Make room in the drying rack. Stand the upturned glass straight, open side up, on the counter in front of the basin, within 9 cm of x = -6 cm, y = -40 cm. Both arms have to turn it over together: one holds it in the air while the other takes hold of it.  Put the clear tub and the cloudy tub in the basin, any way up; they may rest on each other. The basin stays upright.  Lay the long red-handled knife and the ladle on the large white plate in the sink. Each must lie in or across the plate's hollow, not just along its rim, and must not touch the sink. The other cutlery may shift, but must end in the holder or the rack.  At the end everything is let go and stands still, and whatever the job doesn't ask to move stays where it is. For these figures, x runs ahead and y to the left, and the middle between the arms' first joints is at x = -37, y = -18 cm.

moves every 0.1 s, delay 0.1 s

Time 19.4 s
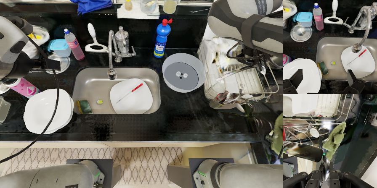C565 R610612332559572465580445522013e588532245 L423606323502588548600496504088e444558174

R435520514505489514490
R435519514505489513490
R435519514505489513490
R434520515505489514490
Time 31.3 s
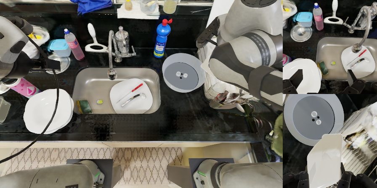C565 R582630349523594526557465574051e592533222 L423606323502588548600496504088e444558174

R447515496500472501490
R461529497500480501490
R475540500500487500490
R491548503501493499490
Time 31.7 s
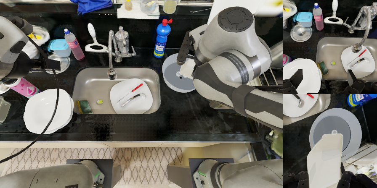C565 R565642347513594531531466589051e592533225 L423606323502588548600496504088e444558174

R496547503
R502546503
R501546503
R500538503
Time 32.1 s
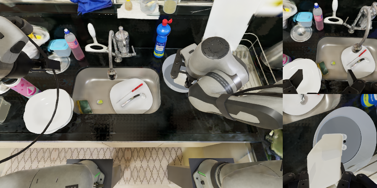C565 R564662347513594532529466589051e589532239 L423606323502588548600496504088e444558174

R500529504
R501518504
R500515504
R500507503
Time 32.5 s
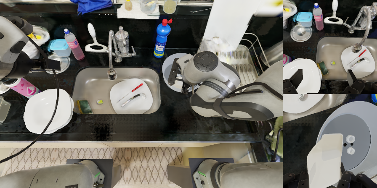C565 R564673347513594532529465589051e587533249 L423606323502588548600496504088e444558174

R500501503
hold
hold
R501499500500500500537
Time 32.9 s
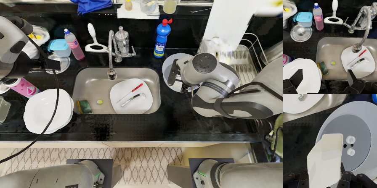C565 R563674348513594533530465589051e587533251 L423606323502588548600496504088e444558174

R501499500500500500537
R501499500500500500537
R500498501500500500530
R498486498500500500520
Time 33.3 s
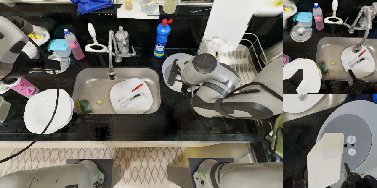C565 R563674348513594533530465589077e587533249 L423606323502588548600496504088e444558174

R497476493500500500510
R500461488499499500500
R504456486498498501500
R525463501494495505500
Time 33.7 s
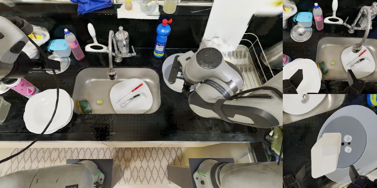C565 R564660345512594532528466590088e589532239 L423606323502588548600496504088e444558174

R542475514491492507500
R555487525489490509500
R551487527489489509500
R547487525489489510500
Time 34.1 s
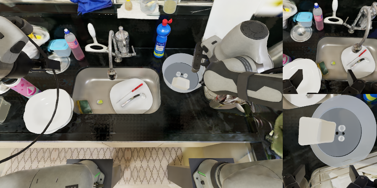C565 R584652352498598520519481596088e595532237 L423606323502588548600496504088e444558174

R550486526489489510500
R551487526489489509500
R550486527489490509500
R535502521492493507500
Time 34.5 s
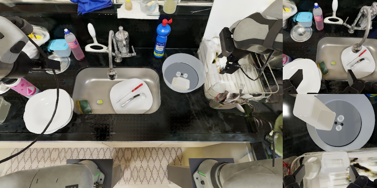C565 R605646362484599503505497600088e596533250 L423606323502588548600496504088e444558174

R521518514495495505500
R503528505498497501500
R498524503
R497510502
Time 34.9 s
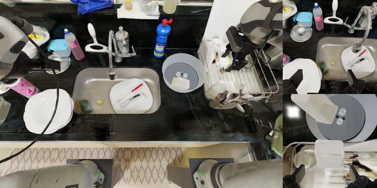C565 R610655365480598497500503600088e594536263 L423606323502588548600496504088e444558174

R499504501
hold
hold
hold
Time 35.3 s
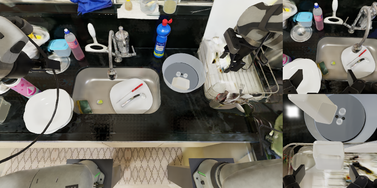C565 R610656365480598498501502600088e593537264 L423606323502588548600496504088e444558174

hold
R498510500
R495521501501500500500
R493530501
R493530501
R495523501
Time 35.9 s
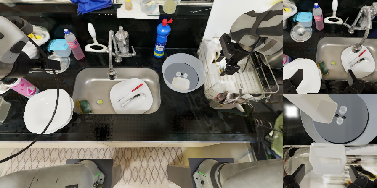C565 R607666365480598498501502600088e592538268 L423606323502588548600496504088e444558174

R496519501
R498510501
R499503501
R500498501
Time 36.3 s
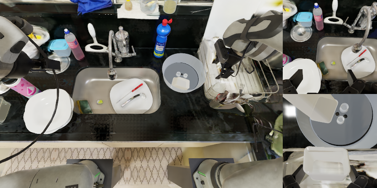C565 R606671365480598498501502600088e591540271 L423606323502588548600496504088e444558174

hold
hold
R500499499500500500460
R500499499500500500460
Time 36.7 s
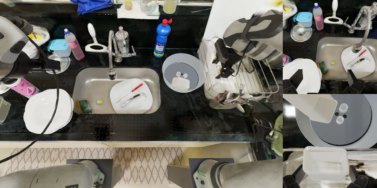C565 R606670365480598499501502600085e591540271 L423606323502588548600496504088e444558174

R500500500500500500460
R501501503501500500460
R500502502501500500460
R500501502501500500460
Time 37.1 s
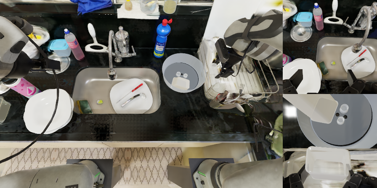C565 R606670365480598498501502600075e591539270 L423606323502588548600496504088e444558174

R500501502
R501501502
R501501502
R501501502
R501501502
R501501502
R501501502
R501501502
R501501502
R503491504
R505480506
R506468507
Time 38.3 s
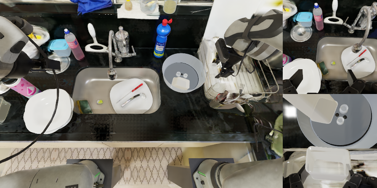C565 R607667367480598500500500600075e592539269 L423606323502588548600496504088e444558174

R504464500
R501457496
R497450494
R495443492
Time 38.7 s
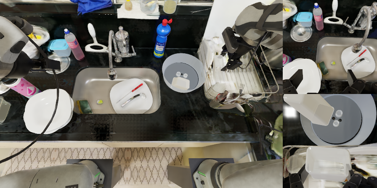C565 R607650367480598500500500600075e594536262 L423606323502588548600496504088e444558174

R494443491
R488450495498494500490
R480454500497487501490
R471470508497478503490
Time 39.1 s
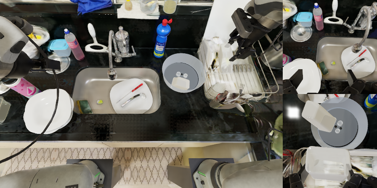C565 R601629366479598497491501600075e595534255 L423606323502588548600496504088e444558174

R469484513496472504490
R468496515496469504490
R468494516496470504490
R470493516497470505490
